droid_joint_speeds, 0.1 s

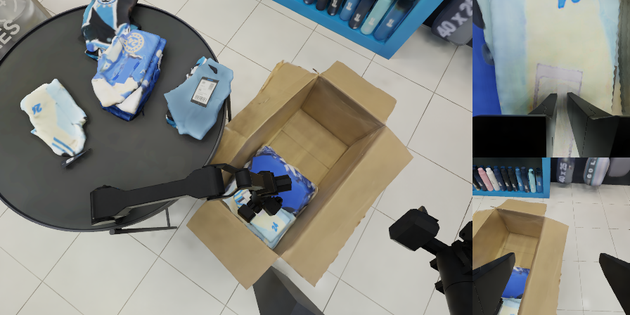R joints 1 69 73 -45 0 -2, 347 -308 286, 76 0 -65, 2 -100 3, 86. L joints -46 176 109 -26 19 54, 251 -31 -290, -27 -19 -94, -95 19 23, 7. Camera 147 0 753, 21 14 -97, 55 -84 0

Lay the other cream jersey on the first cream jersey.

[0.00, 0.00, 0.00, 0.00, 0.00, 0.00, 0.00, -0.02, -0.27, -0.22, -0.07, -0.01, 0.01, 1.00]
